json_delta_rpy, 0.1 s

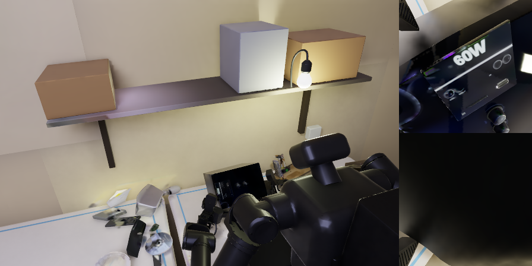R 579 -2 19, 54 76 -36, 83 -55 7, 108. L 484 138 80, 73 -63 -28, -67 -73 -10, 108. Camera -503 522 1060, 84 -23 -48, -29 -96 -4

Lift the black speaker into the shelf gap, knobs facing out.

{"right": {"position": {"x": -0.4, "y": 0.4, "z": 1.6}, "rotation": {"roll": 0.1, "pitch": -0.6, "yaw": 0.0}}, "left": {"position": {"x": -1.4, "y": 0.4, "z": 0.0}, "rotation": {"roll": 0.0, "pitch": -0.8, "yaw": 0.0}}}
